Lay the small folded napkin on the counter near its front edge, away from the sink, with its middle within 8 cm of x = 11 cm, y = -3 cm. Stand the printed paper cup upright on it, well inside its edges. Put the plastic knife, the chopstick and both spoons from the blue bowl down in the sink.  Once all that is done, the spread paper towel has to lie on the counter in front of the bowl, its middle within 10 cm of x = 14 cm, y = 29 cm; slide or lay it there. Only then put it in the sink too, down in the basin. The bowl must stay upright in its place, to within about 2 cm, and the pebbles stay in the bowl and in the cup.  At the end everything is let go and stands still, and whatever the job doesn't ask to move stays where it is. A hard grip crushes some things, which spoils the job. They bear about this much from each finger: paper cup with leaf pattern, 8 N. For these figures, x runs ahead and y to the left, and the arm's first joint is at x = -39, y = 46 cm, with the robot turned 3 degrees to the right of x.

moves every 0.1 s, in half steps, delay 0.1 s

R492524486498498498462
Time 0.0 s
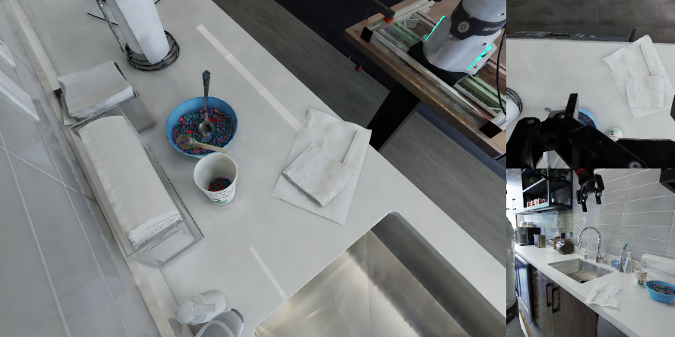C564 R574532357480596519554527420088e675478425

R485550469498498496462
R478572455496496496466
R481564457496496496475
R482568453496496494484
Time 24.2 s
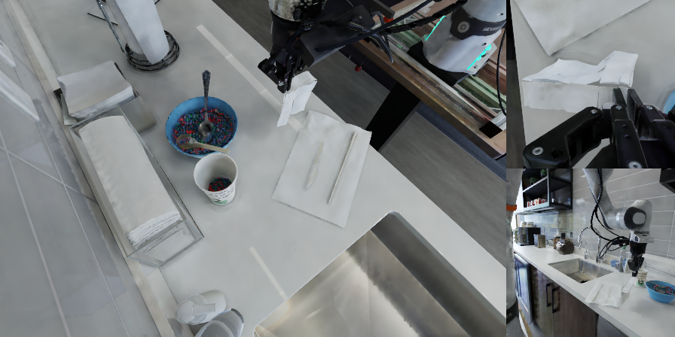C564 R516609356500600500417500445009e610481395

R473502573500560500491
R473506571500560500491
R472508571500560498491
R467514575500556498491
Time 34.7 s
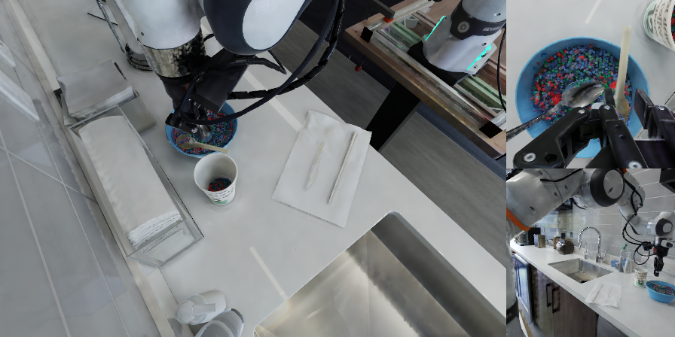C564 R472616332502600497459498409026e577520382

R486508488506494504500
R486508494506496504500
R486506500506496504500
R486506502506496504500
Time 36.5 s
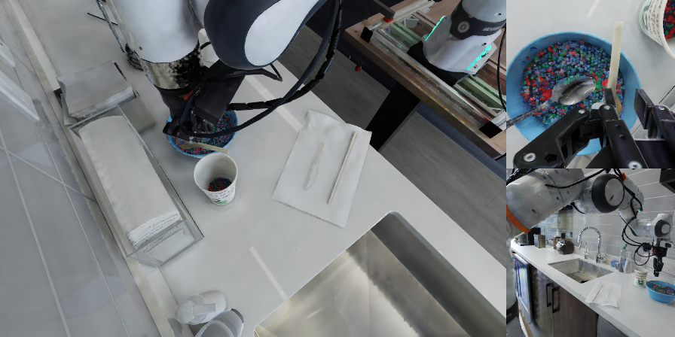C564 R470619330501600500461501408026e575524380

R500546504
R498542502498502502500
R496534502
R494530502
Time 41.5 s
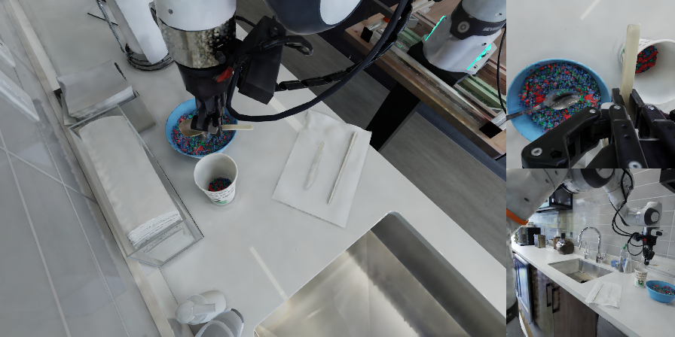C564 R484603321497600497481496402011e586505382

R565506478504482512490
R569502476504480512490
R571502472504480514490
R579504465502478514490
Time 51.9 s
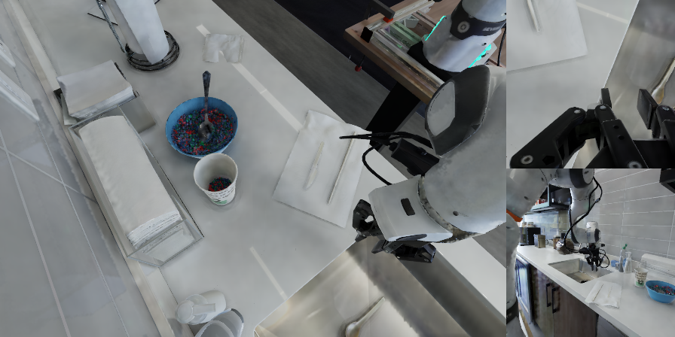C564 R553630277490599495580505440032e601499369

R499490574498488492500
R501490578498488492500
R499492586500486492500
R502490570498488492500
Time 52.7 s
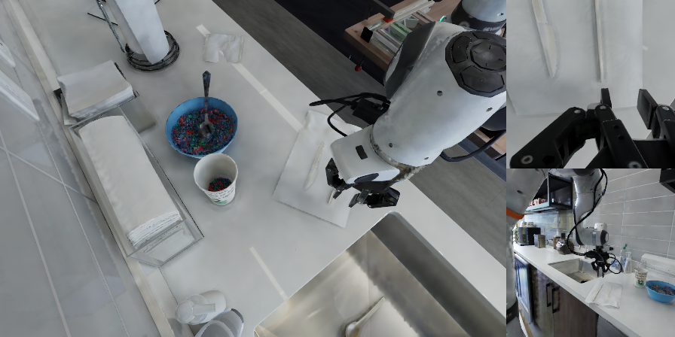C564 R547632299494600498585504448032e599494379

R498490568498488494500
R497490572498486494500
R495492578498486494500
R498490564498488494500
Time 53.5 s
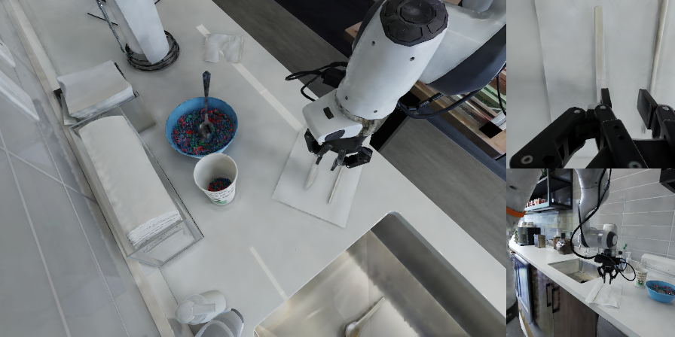C564 R541634321498600501590502456032e598491388

R505486528496492496500
R507486522496494498500
R507486516496494498500
R508486514496494498500
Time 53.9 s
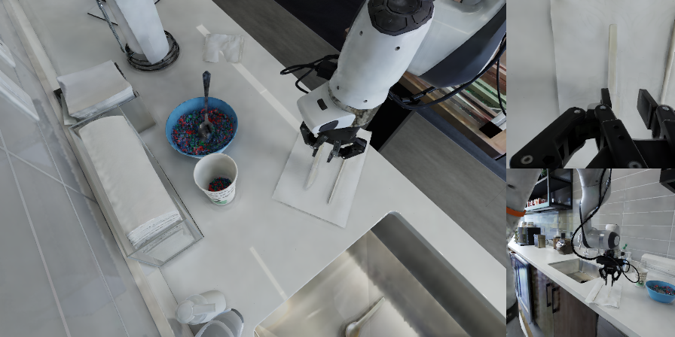C564 R540634325499600502590502457032e598490389

R508486514496494498500
R505486516496494498500
R508486512496496498500
R508486506494496498500
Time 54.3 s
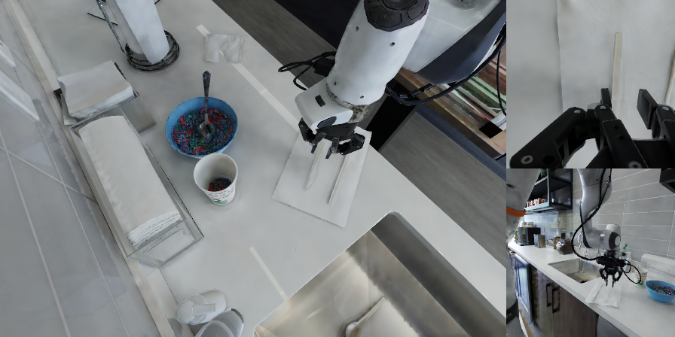C564 R540635328499600503591502458032e598490390

R510486502494496498500
R510486498494496498500
R510486496494498498500
R510486496494498498500
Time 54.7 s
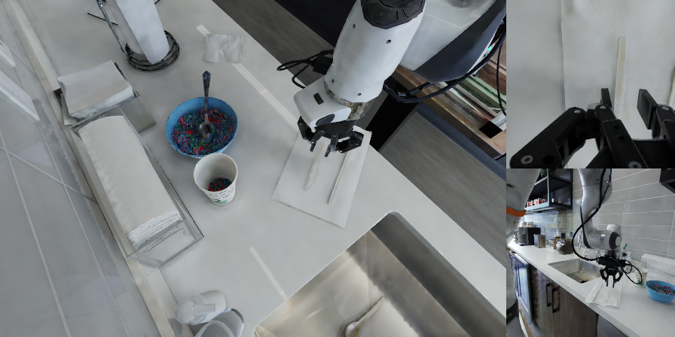C564 R539635329500600502591501459032e598490391

R510486498
R506490500
R504494500
hold
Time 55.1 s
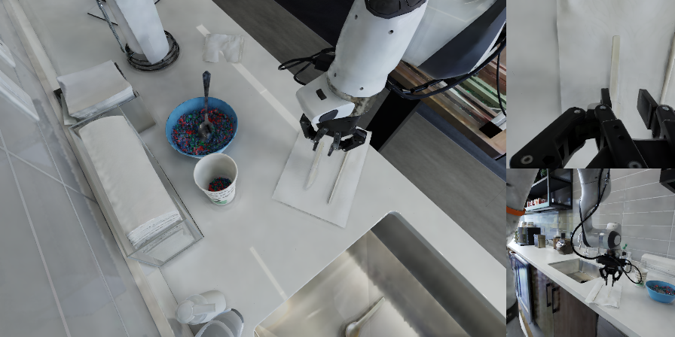C564 R540633328500600500591500460032e599488391

hold
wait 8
R500522504
R500538508
R502548512
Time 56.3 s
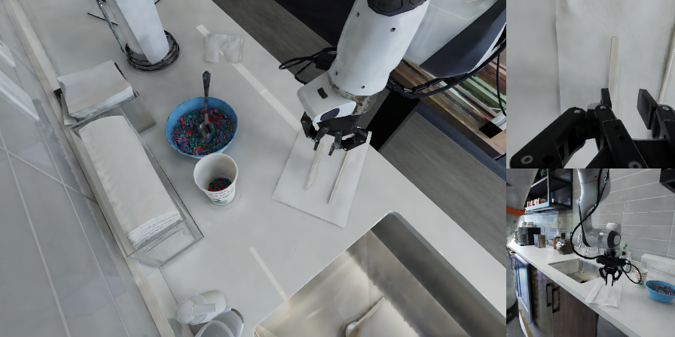C564 R541633328501600500591499460032e599489391

R500552514
R496548512
R494540510
R494528506504496504500
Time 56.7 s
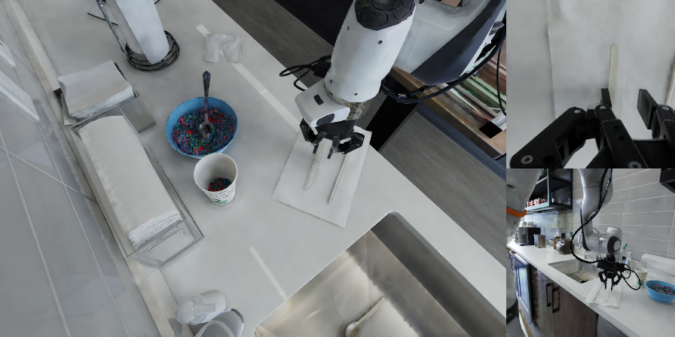C564 R542640330502600498591497459032e596491391

R492524504504496504500
R492522502506496504500
R492522502506496504500
R490524502504498504500
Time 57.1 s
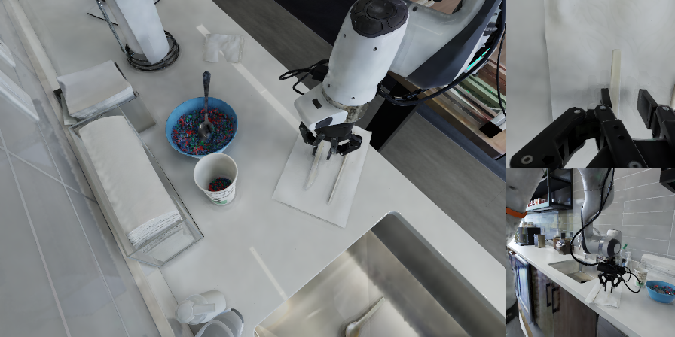C564 R542642330502600499591497460032e594492390

R490526500504498504500
R488522500504498504500
R488518500504498504500
R488512500506498506500
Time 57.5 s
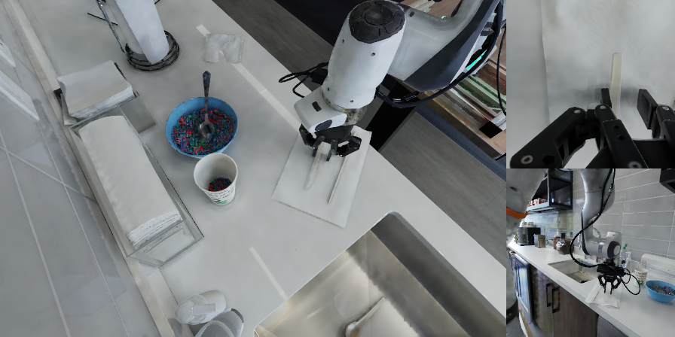C564 R543644331503600498591497460032e594493390

R486510500506498506500
R488508500506498506500
R488508498504500504500
R490508498
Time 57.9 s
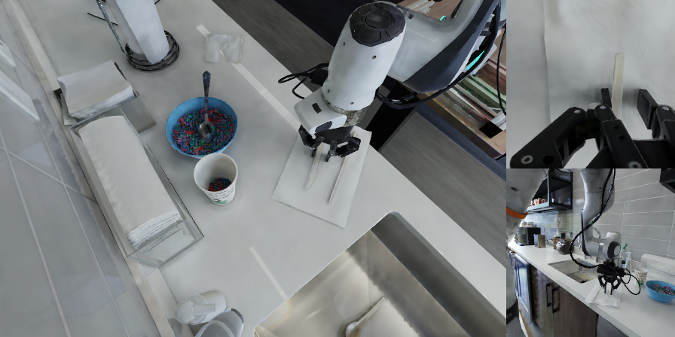C564 R542645331501600499592498461032e593494389

R492506498
R496504500
R498504502
R500504502
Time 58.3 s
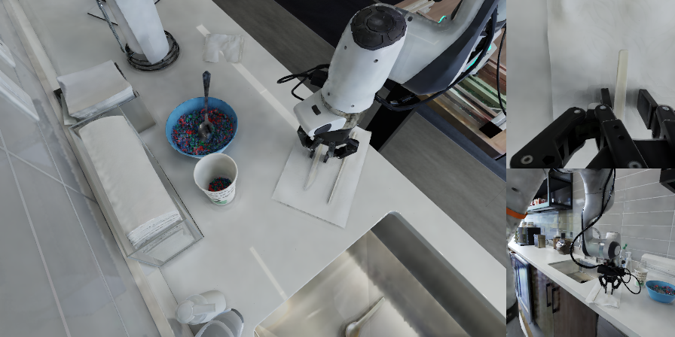C564 R541645330500600500592500460032e593494389

R500504502
R500504502
R500504502
R500504502
R500504502
R500504502
R500504502
R500504502
R500502502500500500468
R500502502500500500468
R502502502502500500471
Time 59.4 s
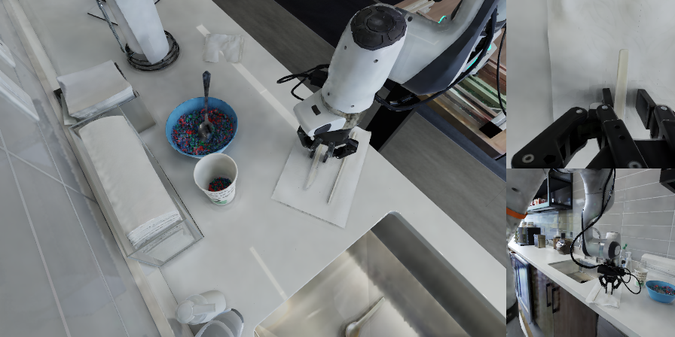C564 R541645330500600500592500460020e593494389

R502504504502500498481
R502482506502500498490
R502460506502500498491
R504422500500506500491
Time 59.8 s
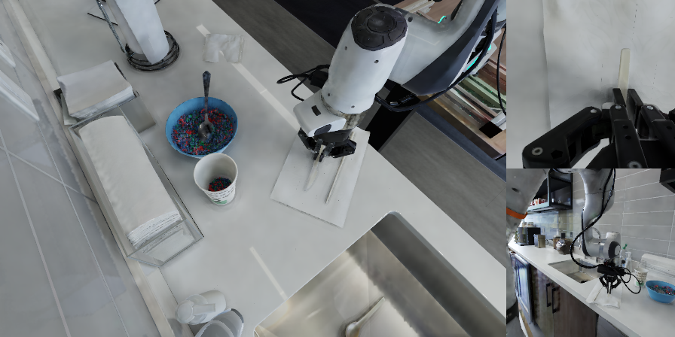C564 R541645330500600500592500460010e594494389

R508384492500514500491
R525384467500518500491
R540400443500520500491
R553424426500520498491
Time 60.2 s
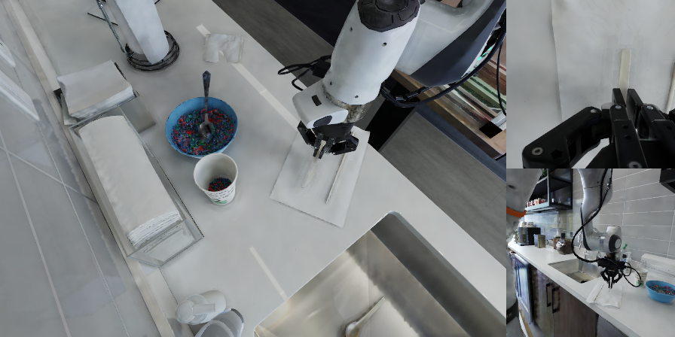C564 R539634325498600500589502454010e598490389

R550450438500516496491
R548466436498516496491
R544472432498516496491
R545476420498518496491
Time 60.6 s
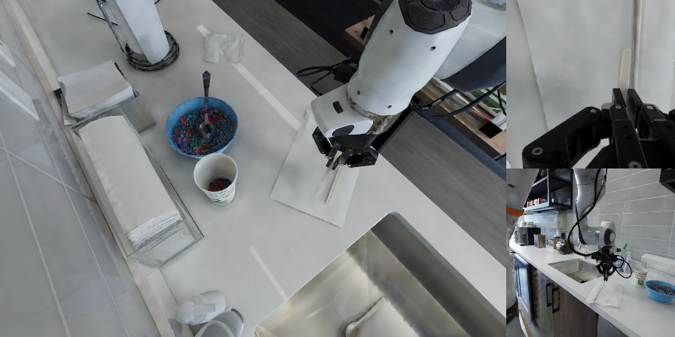C564 R545630315497600499585502447010e601489386

R538480431500514496491
R539484425500514496491
R537486423500514496491
R537486415500516496491
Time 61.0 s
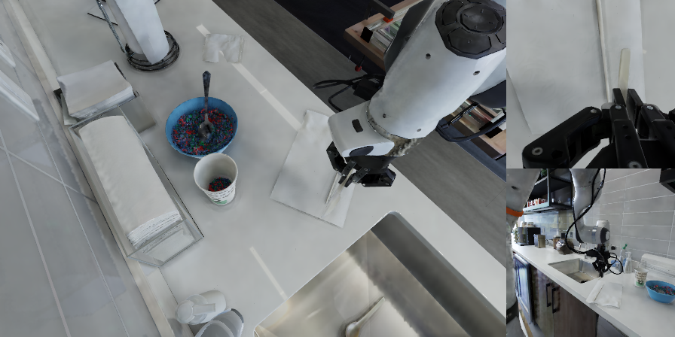C564 R550629303497600498581501441010e602490382

R530486431500512496491
R530486429500514498491
R531486425502514498491
R533486417502516498491
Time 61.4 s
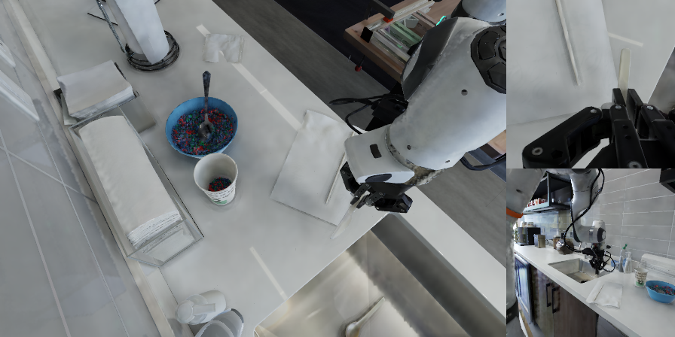C564 R553629293497600497577500436010e602493377

R528484431502512498491
R529484427502512498491
R529484425502512500491
R531484417502514500491
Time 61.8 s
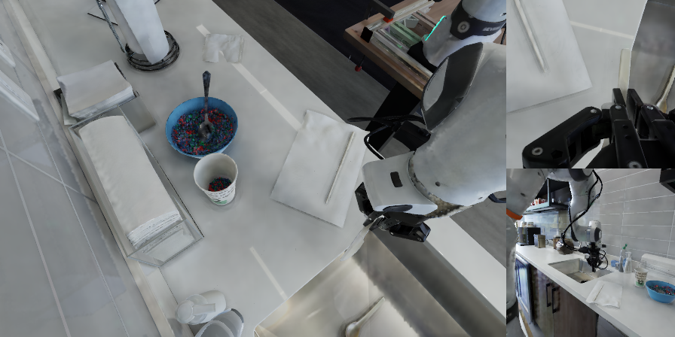C564 R558629282497600497573500431010e602496371

R526484431502512500491
R529488427502512500491
R527490423502514500491
R529490415500514500491
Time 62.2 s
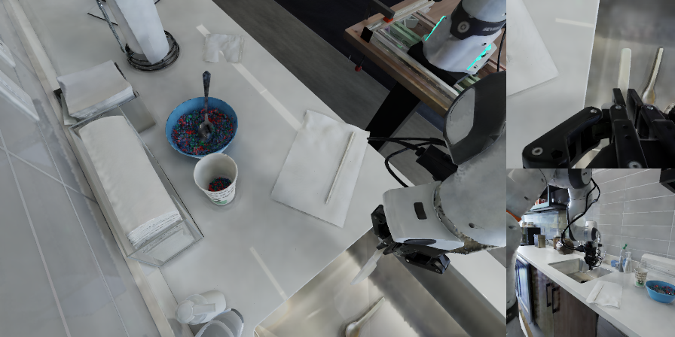C564 R562629271497600497568500426010e603501365

R525490429500512500491
R524508433502512500491
R522524437502512500491
R522538431502512500491
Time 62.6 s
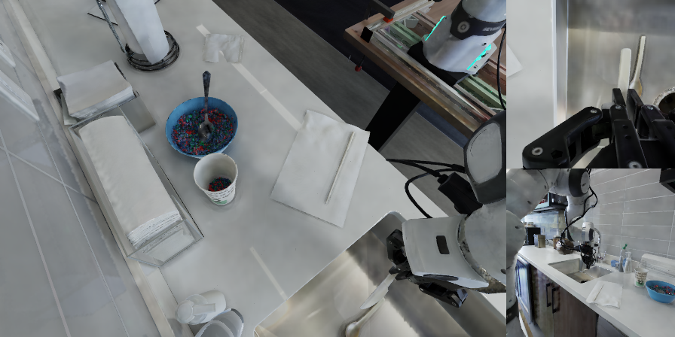C564 R566631260496600496562500422010e604506359

R518530445502508500491
R513542458
R507552472
R503564480
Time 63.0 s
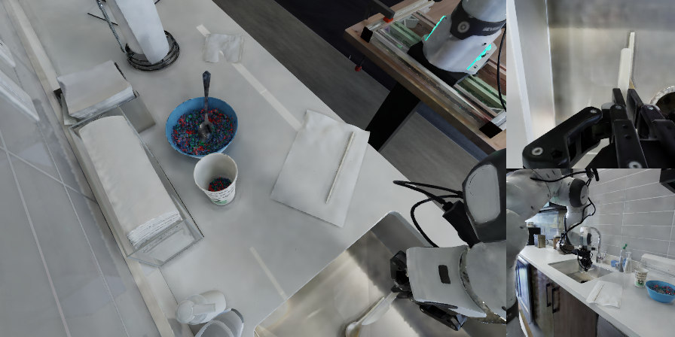C564 R569640253496600497559500419010e605515352

R503550482
R503554480
R501558482
R501566482
